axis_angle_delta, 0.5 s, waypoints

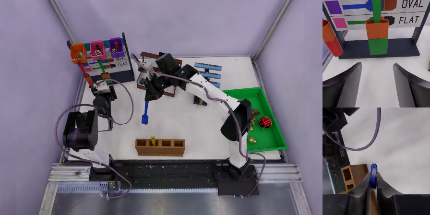R 293 114 252, 1 80 -60, 88 -29 -38, 7. L 428 350 145, 99 16 -1, 16 -99 -3, 55. Camera -157 29 973, 48 2 -88, 0 -100 -3

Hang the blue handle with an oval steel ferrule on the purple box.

right position: 5.2 2.1 -3.3; rotation: 0.50 0.81 -0.32 17.5; gripper: 0.0
left position: -7.8 -4.8 -0.2; rotation: 0.19 0.75 -0.63 18.8; gripper: 5.5
